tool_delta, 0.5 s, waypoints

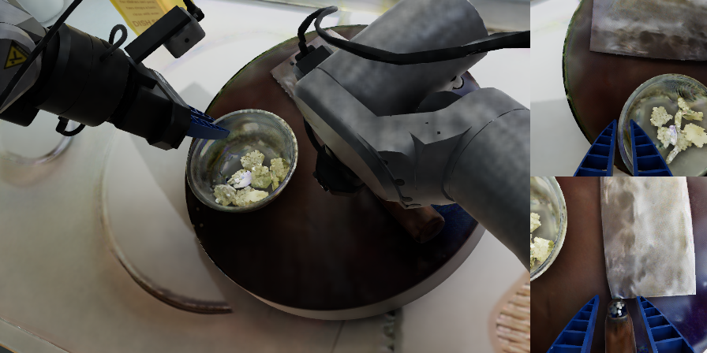R -76 625 333, -18 94 29, 85 0 53, 45. L -258 609 406, 45 89 10, 59 -21 -78, 16. Camera 693, -27 85 46, 95 30 0

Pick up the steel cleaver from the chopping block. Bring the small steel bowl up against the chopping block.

R500500445500500500501 L502500445500500500501
